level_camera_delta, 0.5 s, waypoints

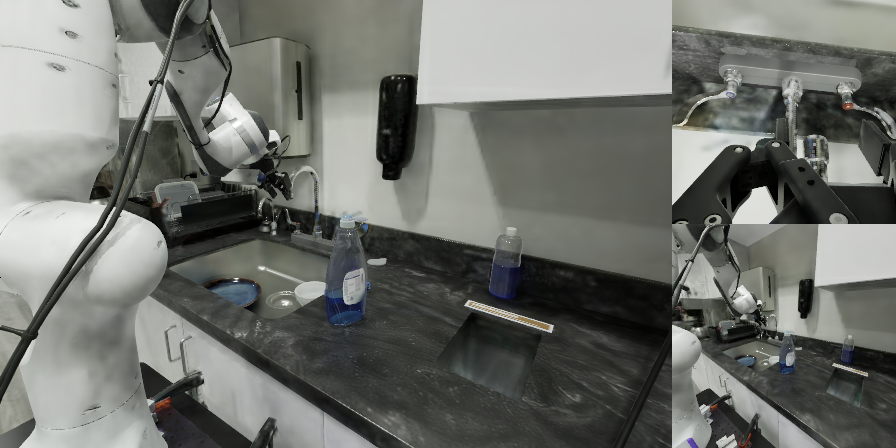R -174 200 1038, 34 79 51, -85 2 53, 56. Camera 558, 0 27 96, 100 -1 0

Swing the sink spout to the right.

R551502516499489497499
